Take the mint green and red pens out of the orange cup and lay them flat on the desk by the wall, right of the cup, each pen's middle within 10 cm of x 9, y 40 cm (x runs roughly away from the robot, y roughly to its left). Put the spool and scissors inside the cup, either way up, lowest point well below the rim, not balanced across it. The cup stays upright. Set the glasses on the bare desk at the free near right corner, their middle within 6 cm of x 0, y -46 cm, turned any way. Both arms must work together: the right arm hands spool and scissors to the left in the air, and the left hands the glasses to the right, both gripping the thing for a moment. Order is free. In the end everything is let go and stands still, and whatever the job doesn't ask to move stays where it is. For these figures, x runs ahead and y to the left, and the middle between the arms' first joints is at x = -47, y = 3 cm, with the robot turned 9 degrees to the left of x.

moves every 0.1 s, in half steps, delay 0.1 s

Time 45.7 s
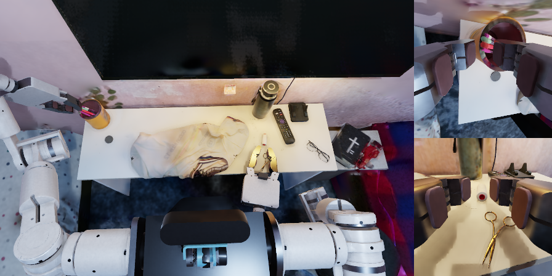C569 R570778349518520596598501481047e626762270 L348754386528594519594469512040e348702311

hold
hold
R500500500500500500506
hold
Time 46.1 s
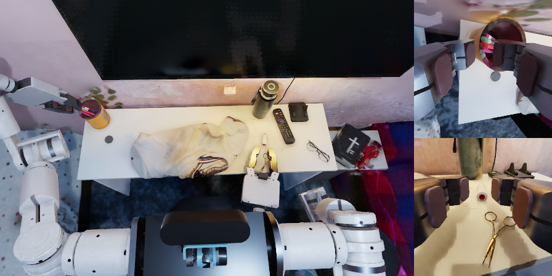C569 R570778349518520596598501481042e626762270 L348754386528594519594469512039e348702311

hold
R500500500500500500507
hold
hold
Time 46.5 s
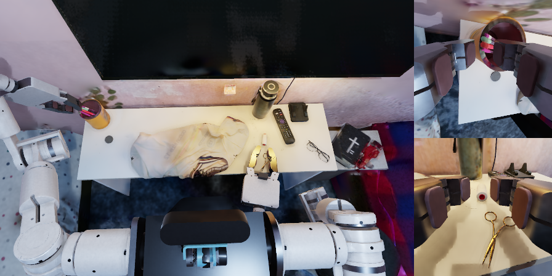C569 R570778349518520596598501481043e626762270 L348754386528594519594469512039e348702311

R500500500500500500507
hold
hold
R500500500500500500507
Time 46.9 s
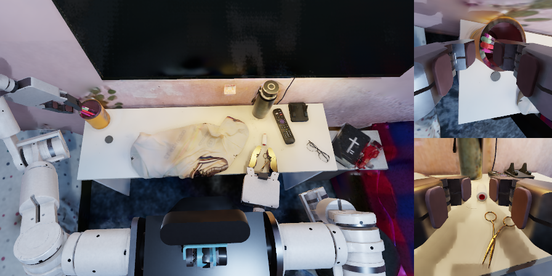C569 R570778349518520596598501481047e626762270 L348754386528594519594469512039e348702311

hold
hold
R500500500500500500505
hold
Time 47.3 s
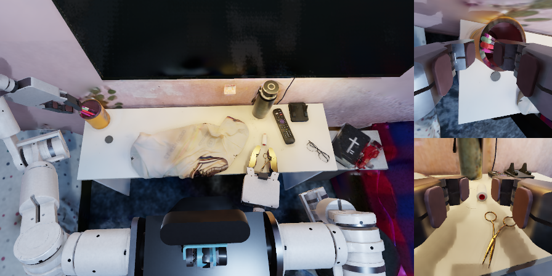C569 R570778349518520596598501481040e626762270 L348754386528594519594469512040e348702311

hold
hold
hold
hold
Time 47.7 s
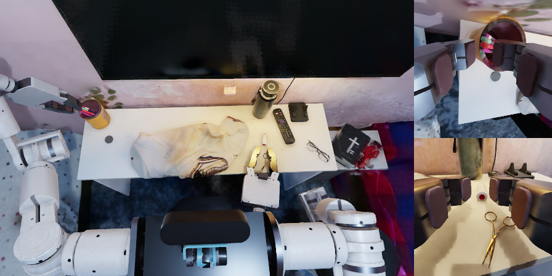C569 R570778349518520596598501481045e626762270 L348754386528594519594469512040e348702311

hold
hold
hold
hold
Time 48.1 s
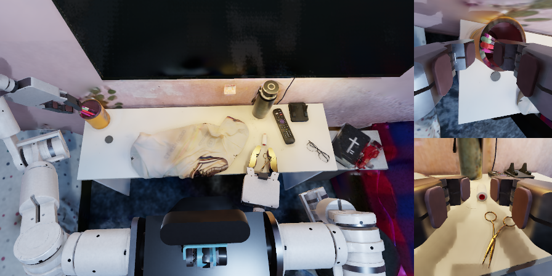C569 R570778349518520596598501481043e626762270 L348754386528594519594469512039e348702311

hold
hold
hold
hold
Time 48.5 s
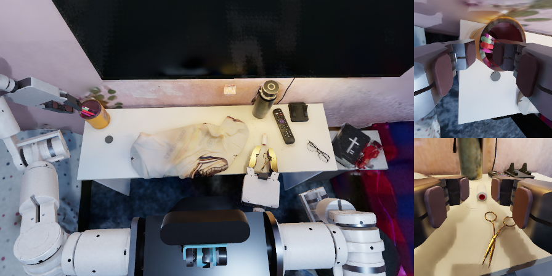C569 R570778349518520596598501481042e626762270 L348754386528594519594469512040e348702311

R500500500500500500505
hold
hold
R500500500500500500505
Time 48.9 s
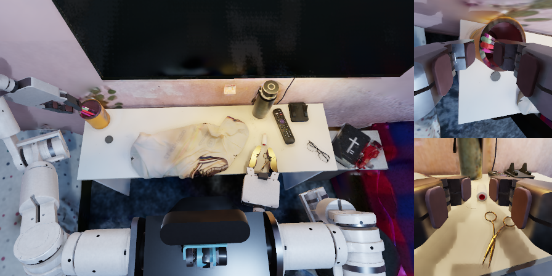C569 R570778349518520596598501481046e626762270 L348754386528594519594469512039e348702311

hold
hold
R500500500500500500506
hold
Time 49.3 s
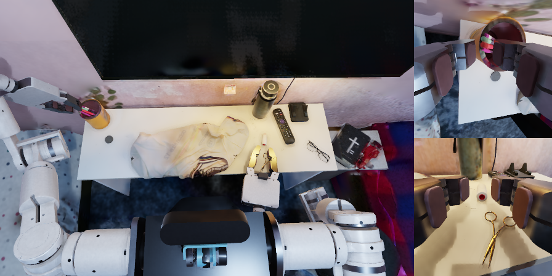C569 R570778349518520596598501481046e626762270 L348754386528594519594469512040e348702311

hold
R500500500500500500506
hold
hold
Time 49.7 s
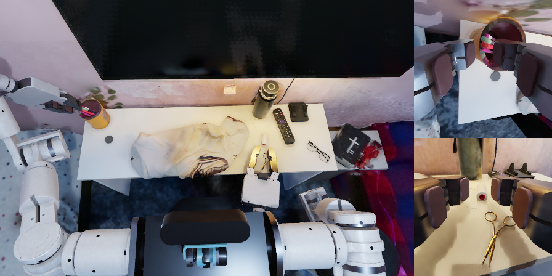C569 R570778349518520596598501481040e626762270 L348754386528594519594469512039e348702311

R500500500500500500506
hold
hold
R500500500500500500505
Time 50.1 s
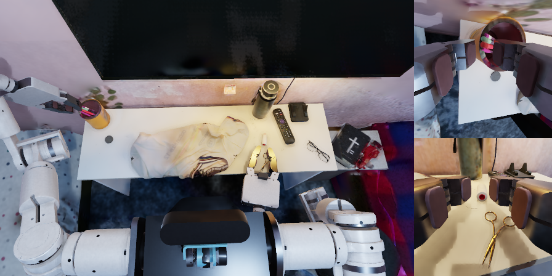C569 R570778349518520596598501481046e626762270 L348754386528594519594469512040e348702311

hold
hold
R500500500500500500507
hold
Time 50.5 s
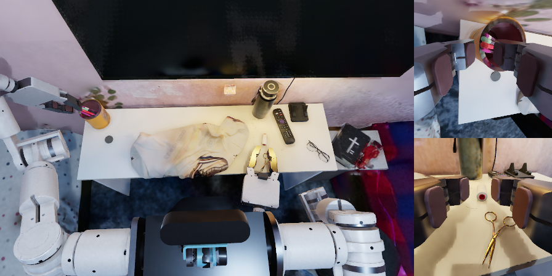C569 R570778349518520596598501481042e626762271 L348754386528594519594469512039e348701311

hold
R503504512500500500507 L504512500498504500496
R507508524502500500500 L506524502498508502494
R512512545504500498500 L506526504500506502500
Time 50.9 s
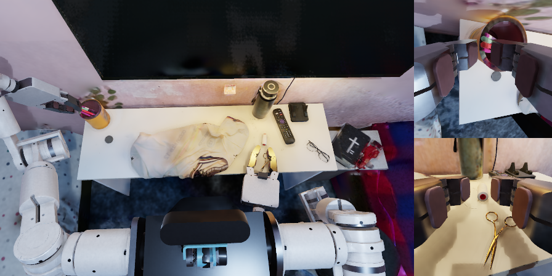C569 R570779352517520596598502482043e628760273 L349756386528594518595470509035e349702310

R517516561506498498507 L506526502
R513520549 L506522500500502500493
R510522529 L506518502
R505524516500500498505 L502508502500502500496
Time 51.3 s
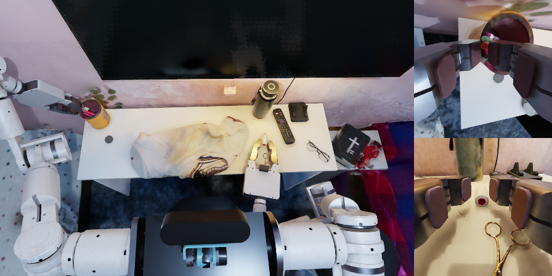C569 R572783360517518597599501483047e631759276 L350760387528594517595470507029e349704310

R503522510 L502502500498502500490e492496496
R502514504500502500484 L500500500500500500492
R502504502500502500491 L496500500500498500487
hold
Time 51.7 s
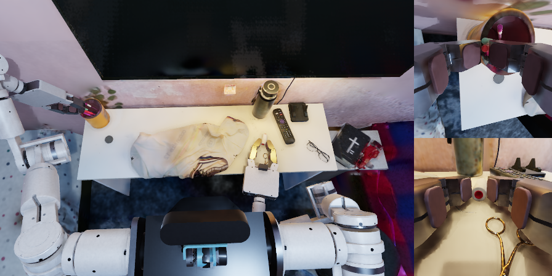C569 R572786361517517597598501482022e631758276 L350761387528594517595470506005e348704310

hold
R500500500500500500506
hold
hold
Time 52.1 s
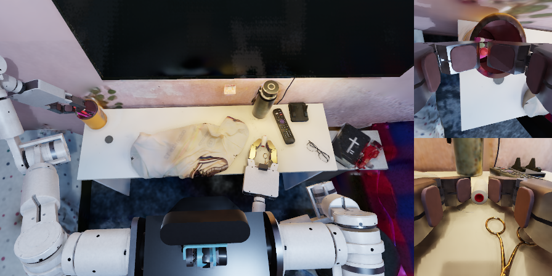C569 R572786361517517597598501482025e631758276 L350760387528594518595470507004e348704310

R500500500500500500505
hold
hold
hold
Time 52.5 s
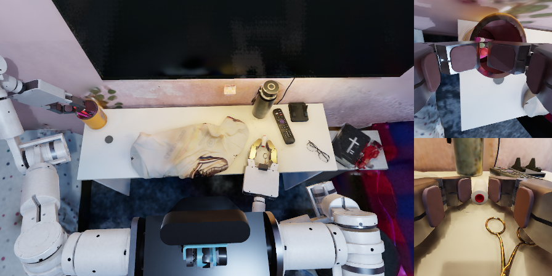C569 R572786361517517597598501482026e631758276 L350760387528594518595470507004e348704310

hold
hold
hold
hold
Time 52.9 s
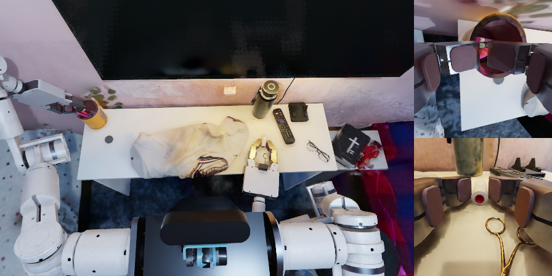C569 R572786361517517597598501482026e631758276 L350760387528594518595470507004e348704310

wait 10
R500484500 L502484498500502502500
R500468498 L506468498500502504500
R494444498502492502500 L512430501501504510500
R490426499502484502500 L516400501503508514500
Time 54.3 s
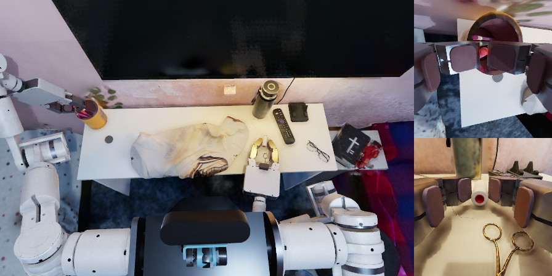C569 R571777361514517598599501486026e637754279 L352751386524596517597475505004e350697313

R482442497504466502500 L522380503507518516500
R472460495506452502500 L526374501509528519500
R472472493506444498500 L528394503511532515500e501430514
R472474495508442500500 L530416502511534511500e498446506
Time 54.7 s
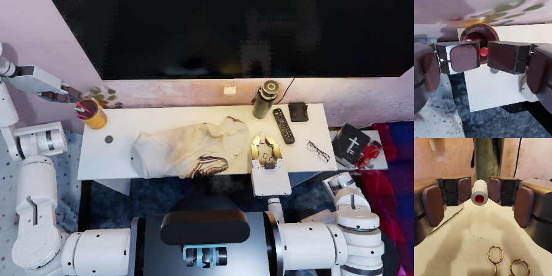C569 R563768359478512597597504522026e658735288 L358728387517597519598486483004e351687316

R478474495508442500500 L536454498512538503500
R476472497510442499500 L546482498514542497500
R478472499510444499500 L554500499514548493500
R476472501510444499500 L562504497517554491500
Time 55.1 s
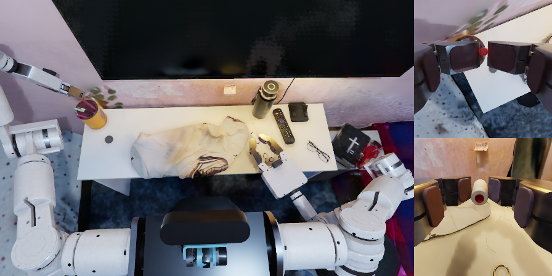C569 R556764357442507581581505558026e675706296 L366724386524595521588488454004e351685316

R464470504510446499500e512372537 L564506497517554491500
R454470508512450501500e485406551 L564508497517554491500
R430466506510454503500 L570516500517548491500
R414474503508458502500 L576526500517542489500
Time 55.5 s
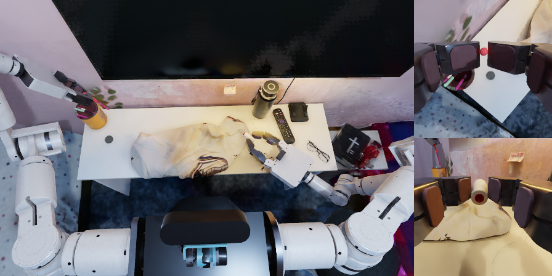C569 R544758357414502552552501586026e674685307 L382727386540589521560491420004e351694315

R394474504508464504500 L588544503517534489500e507568488
R380476504504468506500 L598558507517524491500e515584485
R372476501502470506500 L602570507517520491500
R368476501504470506500 L606574508517518489500
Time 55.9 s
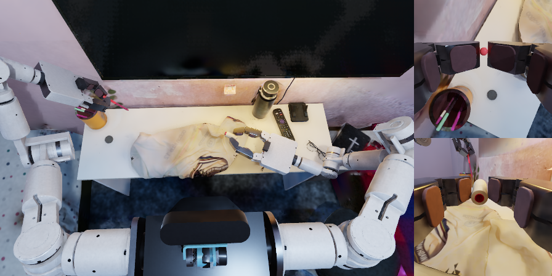C569 R523754357406498533533502594026e661683319 L400736388549584523545498411004e355707312

R368476501504470506500 L608578508515516489500
R368478501504470506500 L608578508515516491500
R374478501504472506500 L602572505515516491500
R382480498504474506500 L598568505515514491500
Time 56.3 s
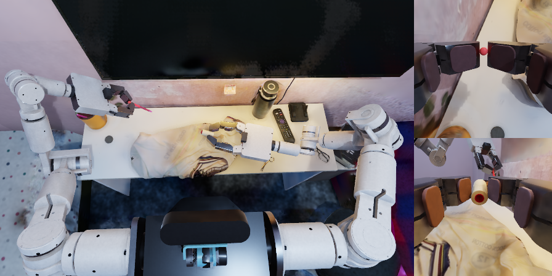C569 R497750358401494512512501599026e642684331 L422751390558577527534506406004e362725307

R416486498504482504500 L568550504510510493500
R446490499502488502500 L544532498506506496500
R476496499 L520514499
R492500500 L504504500
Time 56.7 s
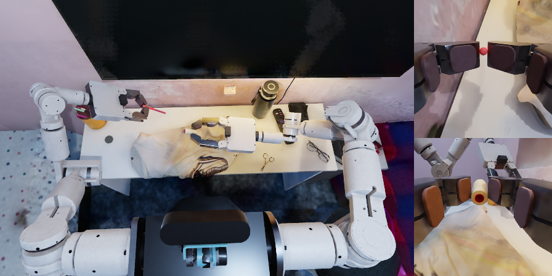C569 R484747358400491503503500600026e629686336 L433758391562573528530511405004e367734303

hold
hold
L508512502
L516524503498502498500
L500532500498502502500
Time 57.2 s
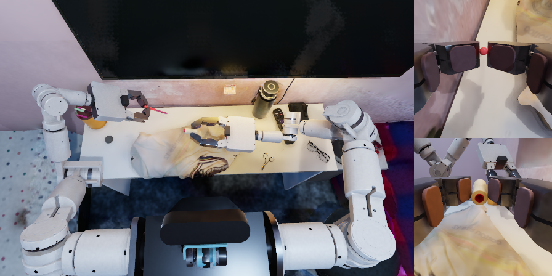C569 R484747358400491503503500600026e629686336 L434761391562573527530511405004e368736302

L482536499498500506500
L458550498499498510500
L438560497499498514500
L436574497497498516500
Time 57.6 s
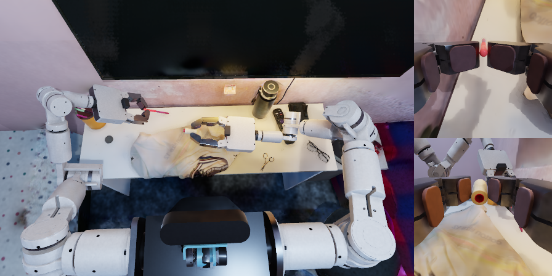C569 R484747358400491503503500600026e629686336 L425772391556578528529512405004e366738298

L442580501499498516500
L458576502499498514500
L470570502497498512500e509518486
L482554503497500510500e512514493
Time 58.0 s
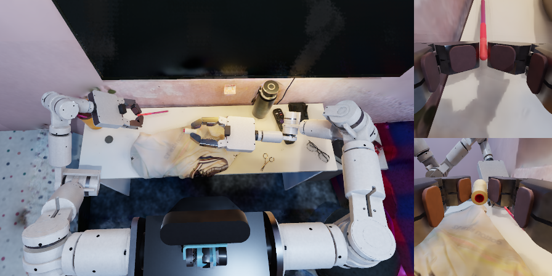C569 R484747358400491503503500600026e629686336 L416787392547584528529514406004e365740295

L492540502500500506500
L494512500
L496490498
L494468500500500500526
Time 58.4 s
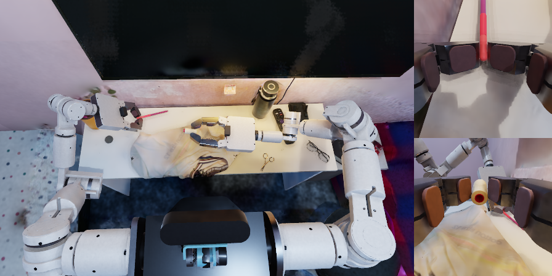C569 R484747358400491503503500600026e629686336 L415789392546585527529515405013e365741295

L494458500500500500526
L488456499496496500509
L486460497494492500500
L472430497486482499500
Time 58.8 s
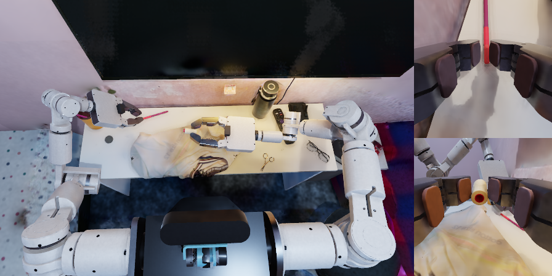C569 R484747358400491503503500600026e629686336 L413780391545586525534510406030e364734301

L460400492478474501500e503430564
L446386497480470503500e502416568
L440390497480466503500
L424410500481458509500
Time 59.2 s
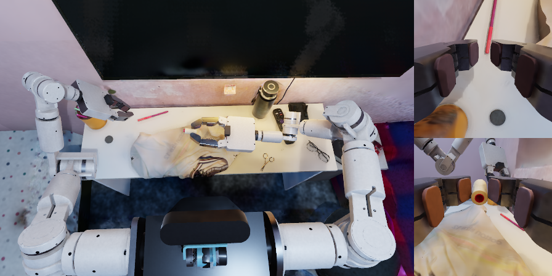C569 R484747358400491503503500600026e629686336 L401759389537590521556496417029e364720311

L410428503483454513500
L398452505485452519500
L390464506487448523500
L388470504489448525500
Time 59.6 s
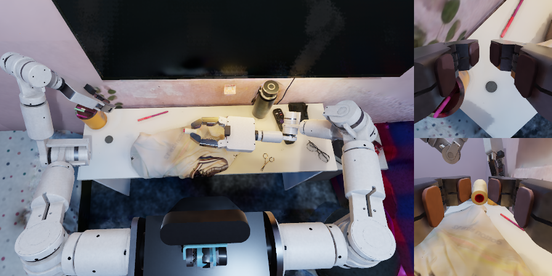C569 R484747358400491503503500600026e629686336 L382751389519596520580497440031e362708317

L386470506489448525500
L390484504485454509500
L394498500486460493500
L400518495487470473507
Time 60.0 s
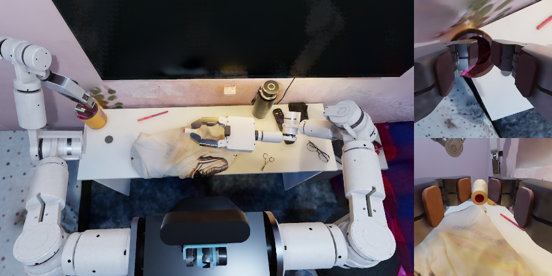C569 R484747358400491503503500600026e629686336 L356749389509599513596495473032e356695317

L410534493490478457509
L434528493494484464500
L458516492495490478500
L482506497499496490500
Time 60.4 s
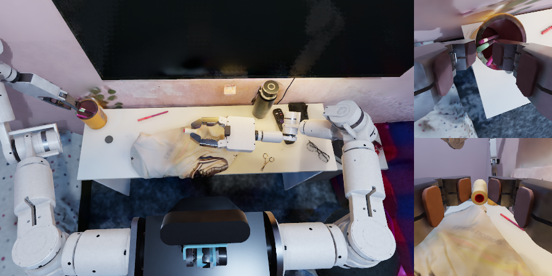C569 R484747358400491503503500600026e629686336 L344754388528595510595474482039e347687314

L496500500e488486493
Le490492495
hold
hold
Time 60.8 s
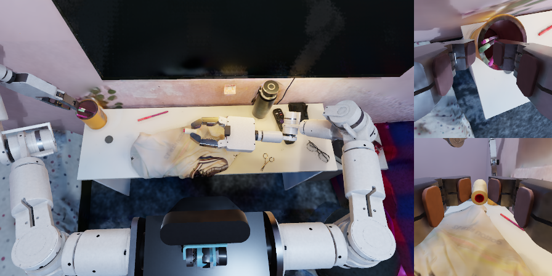C569 R484747358400491503503500600026e629686336 L344754388529595511595473483038e346685313

hold
hold
hold
hold
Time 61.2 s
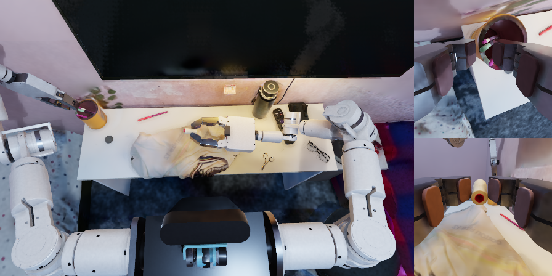C569 R484747358400491503503500600026e629686336 L344754388529595511595473483039e346685313

hold
hold
hold
hold
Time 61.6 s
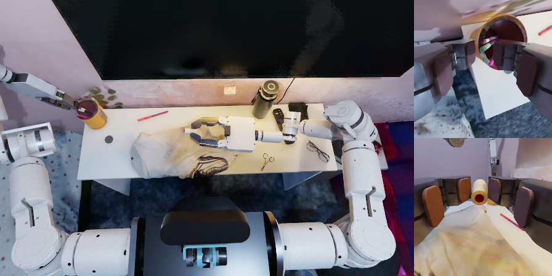C569 R484747358400491503503500600026e629686336 L344754388529595511595473483038e346685313

hold
hold
hold
hold
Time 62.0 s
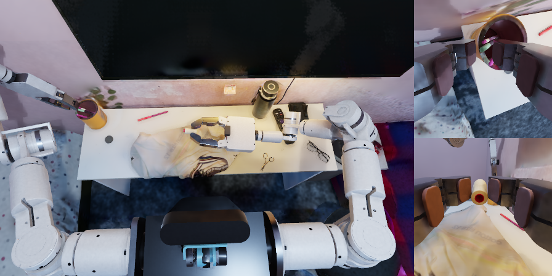C569 R484747358400491503503500600026e629686336 L344754388529595511595473483039e346685313

hold
hold
hold
hold
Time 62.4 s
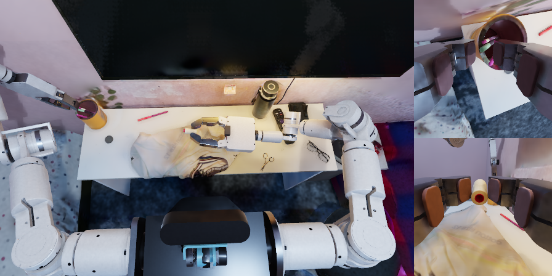C569 R484747358400491503503500600026e629686336 L344754388529595511595473483038e346685313

hold
hold
hold
hold
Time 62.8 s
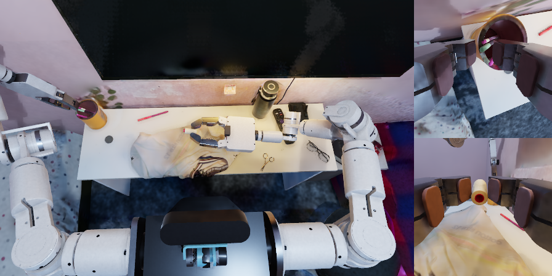C569 R484747358400491503503500600026e629686336 L344754388529595511595473483039e346685313

hold
hold
hold
hold
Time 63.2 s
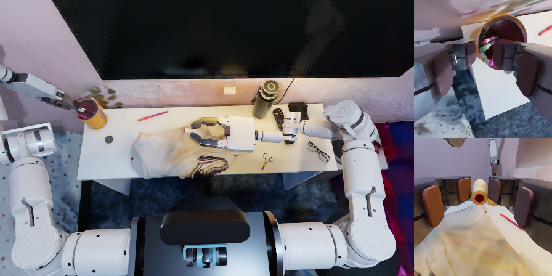C569 R484747358400491503503500600026e629686336 L344754388529595511595473483037e346685313

hold
hold
hold
hold
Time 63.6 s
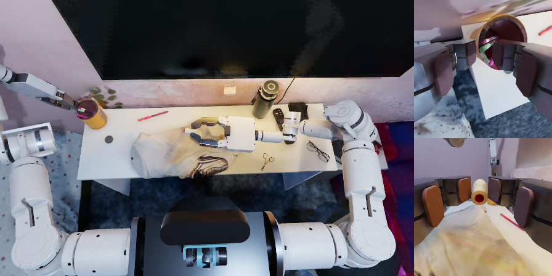C569 R484747358400491503503500600026e629686336 L344754388529595511595473483039e346685313

hold
hold
hold
hold
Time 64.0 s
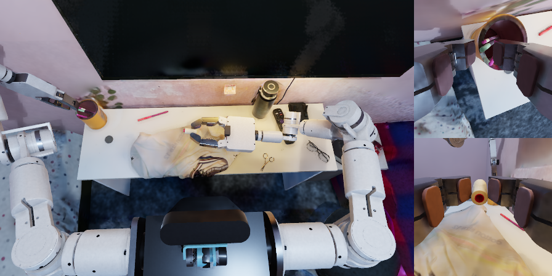C569 R484747358400491503503500600026e629686336 L344754388529595511595473483037e346685313

hold
hold
hold
hold
